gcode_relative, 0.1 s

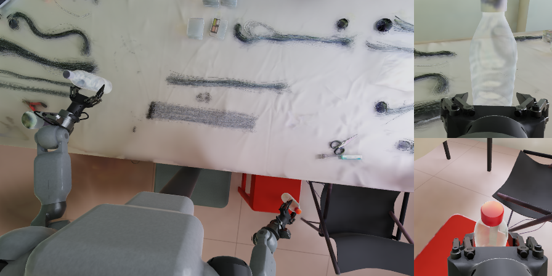R -88 -619 -162, 36 -61 -70, -86 -50 0, 58. L 450 405 89, 87 -24 -42, -26 -97 0, 89. Camera 327 -165 927, -8 6 -99, 10 -99 -7

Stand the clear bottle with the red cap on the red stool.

T1 G91 G1 X0.0 Y0.0 Z0.0 A0.0 B0.0 C-0.4 S89.4
T2 G91 G1 X0.3 Y0.0 Z-0.2 A0.0 B0.0 C0.0 S48.9
